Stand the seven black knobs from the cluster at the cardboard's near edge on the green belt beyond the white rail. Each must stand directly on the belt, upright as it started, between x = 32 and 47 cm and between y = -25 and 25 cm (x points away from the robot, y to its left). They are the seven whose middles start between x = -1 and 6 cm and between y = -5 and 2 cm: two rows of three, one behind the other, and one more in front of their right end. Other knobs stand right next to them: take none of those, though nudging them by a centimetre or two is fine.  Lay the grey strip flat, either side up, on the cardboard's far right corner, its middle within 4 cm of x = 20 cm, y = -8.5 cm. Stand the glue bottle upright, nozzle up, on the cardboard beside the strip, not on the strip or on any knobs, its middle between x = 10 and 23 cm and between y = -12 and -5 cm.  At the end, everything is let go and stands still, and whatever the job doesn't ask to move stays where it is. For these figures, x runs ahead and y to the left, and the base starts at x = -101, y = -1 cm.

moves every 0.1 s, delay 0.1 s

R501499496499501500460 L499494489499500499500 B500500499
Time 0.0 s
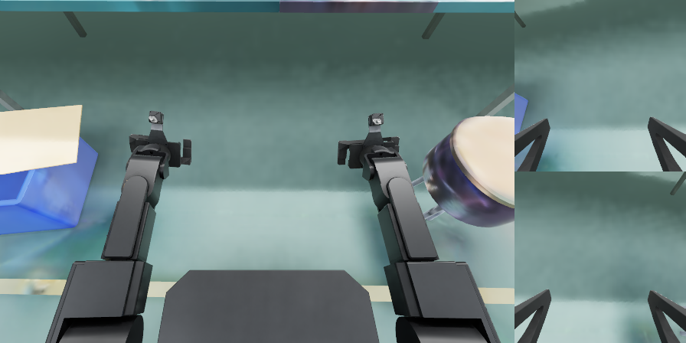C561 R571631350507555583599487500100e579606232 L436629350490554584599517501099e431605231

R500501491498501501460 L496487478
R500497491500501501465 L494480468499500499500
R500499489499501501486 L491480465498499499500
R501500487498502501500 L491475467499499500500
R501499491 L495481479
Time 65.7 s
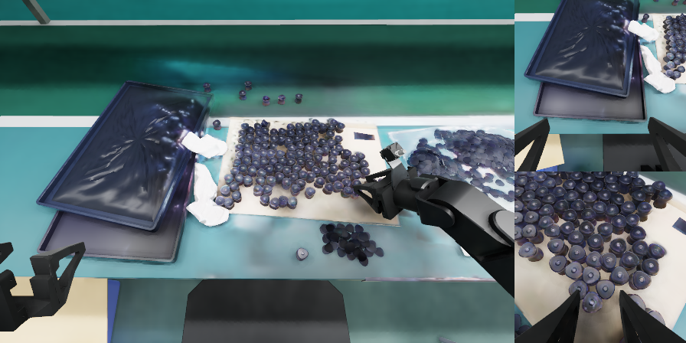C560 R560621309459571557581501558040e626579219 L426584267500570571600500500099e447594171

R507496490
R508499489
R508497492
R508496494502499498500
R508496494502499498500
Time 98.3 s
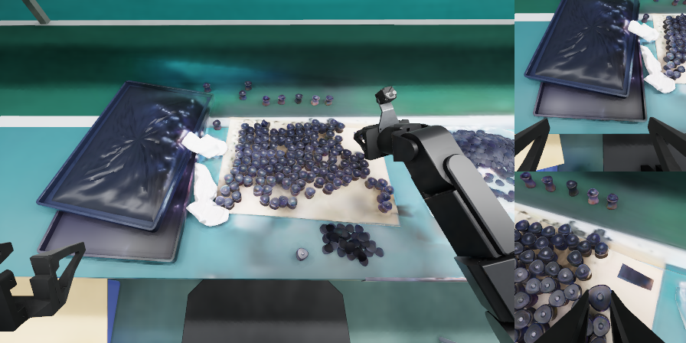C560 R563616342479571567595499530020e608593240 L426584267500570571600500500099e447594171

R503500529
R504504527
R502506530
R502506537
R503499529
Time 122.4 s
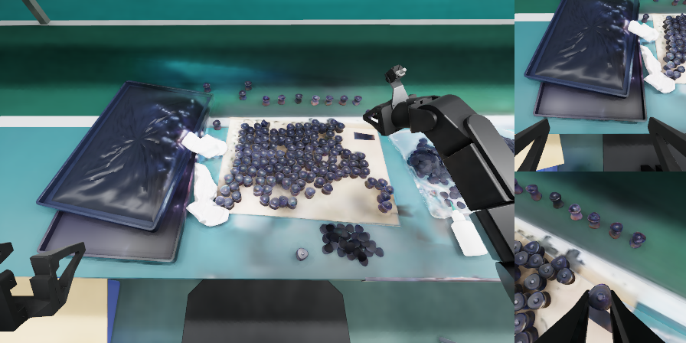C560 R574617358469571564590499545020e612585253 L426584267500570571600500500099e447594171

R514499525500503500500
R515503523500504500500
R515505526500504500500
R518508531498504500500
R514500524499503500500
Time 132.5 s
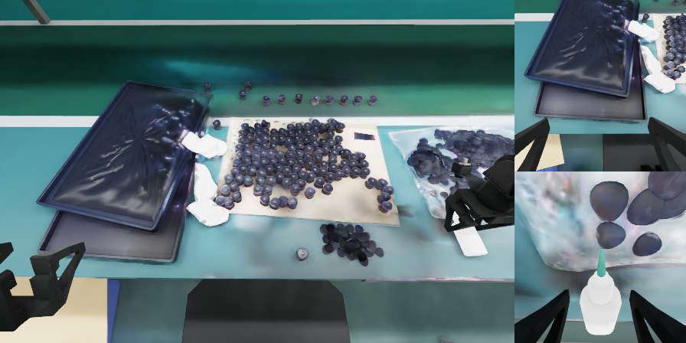C560 R614629285501596473600500503061e644538242 L426584267500570571600500500099e447594171

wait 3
R500500500499500500494
R500500500499500500494
R500500500500500500488
R500499500500500500488
R500498499500500500488
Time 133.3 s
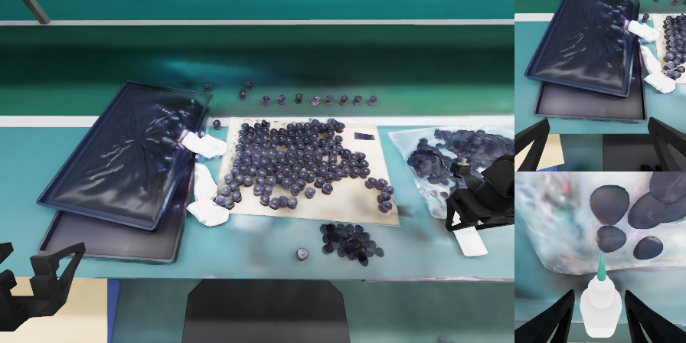C560 R614630285501596473600500503048e643538243 L426584267500570571600500500099e447594171

R500499500500500500488
R500499500500500500488
R500499500500500500488
R500499500500500500494
R500499500500500500494
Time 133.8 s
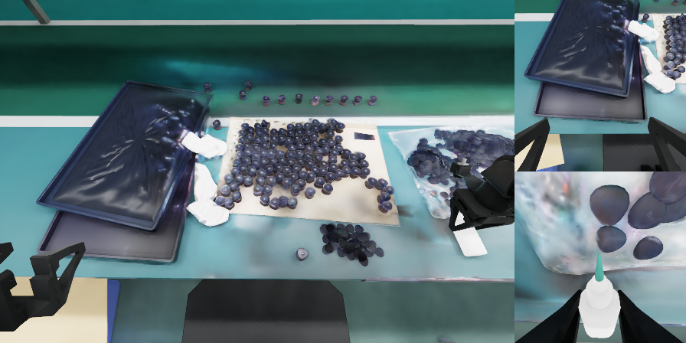C560 R614630285501596473600500503036e644538242 L426584267500570571600500500099e447594171

R500485501505500500494
R500471503509500500504
R498455507514499500500
R496448515518500500500
R489460516519498502500
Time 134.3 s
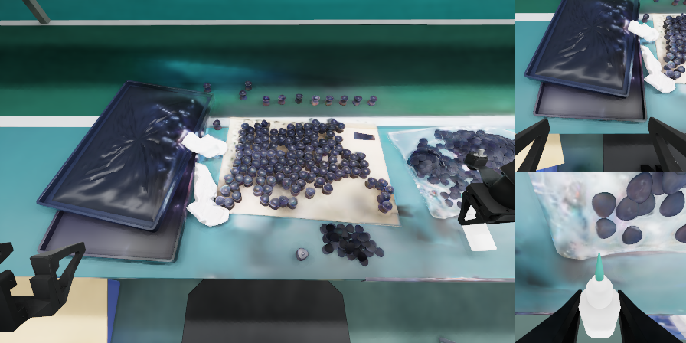C560 R614620287501599486600499502036e645531239 L426584267500570571600500500099e447594171

R487474516519497503500
R486486516517498503500
R486489518517498502500
R484491522518498502500
R482493523518498502500
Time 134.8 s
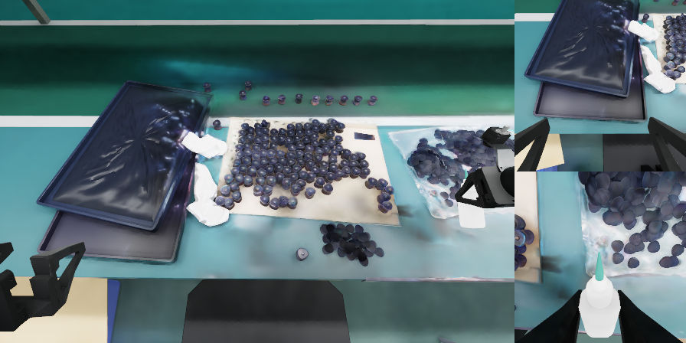C560 R607612297498598519600501505036e646526235 L426584267500570571600500500099e447594171

R480494523518498502500
R475496524519497503500
R474496524518497504500
R476496524517498504500
R478495525519498503500
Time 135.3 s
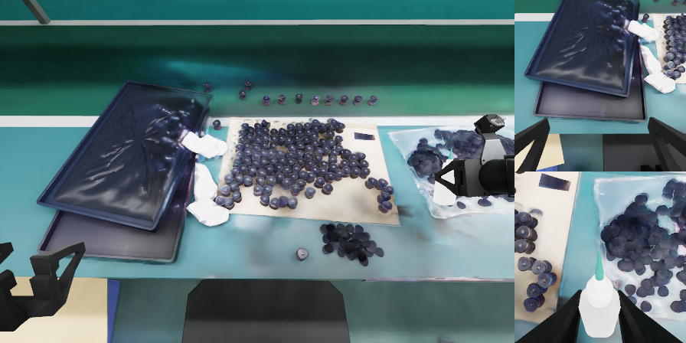C560 R600611310495586550600501508036e646531237 L426584267500570571600500500099e447594171

R478496525519498503500
R479497523517498503500
R480497525517499503500
R484498526518500502500e491532502
R485499526518500502500e489533502
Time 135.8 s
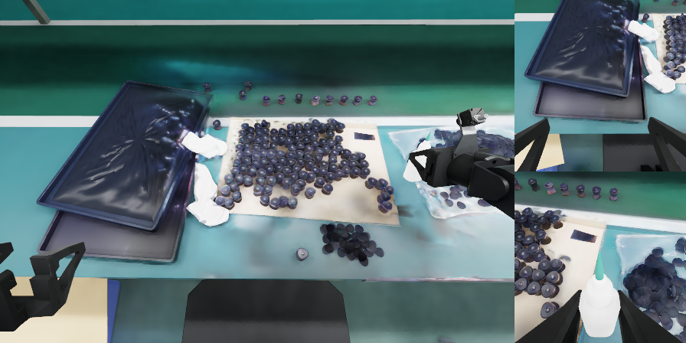C560 R589608322489564576599501514036e643543240 L426584267500570571600500500099e447594171

R485501525517500504500
R487499526517499503500
R489499527517500502500
R488500526518501502500
R489507523515501502500
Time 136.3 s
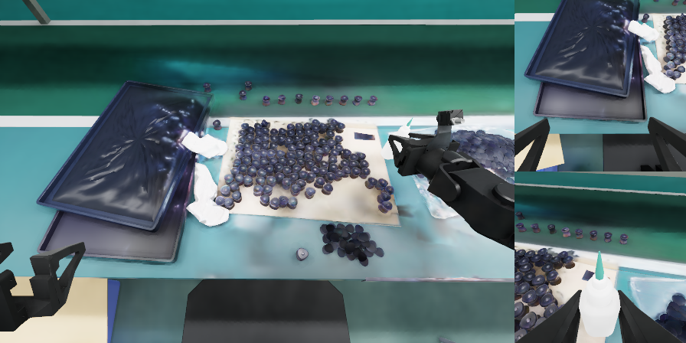C560 R580607334484536592599501517036e637557242 L426584267500570571600500500099e447594171

R492514519510501501500
R498514515507501500500
R500514509504501500500
R501514504
R500513502
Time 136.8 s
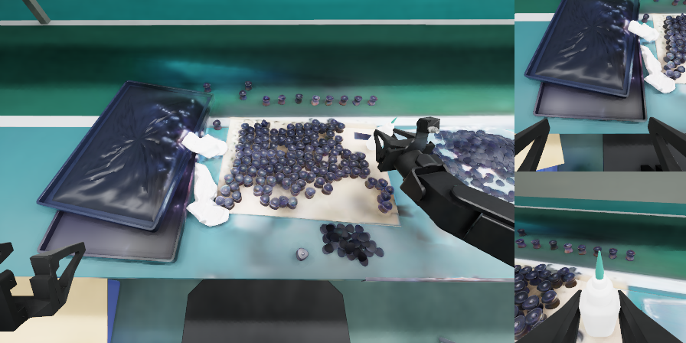C560 R576612341483521596599500517036e631568245 L426584267500570571600500500099e447594171

R500510502
R500508503
R500508502
R499508502
R499507502
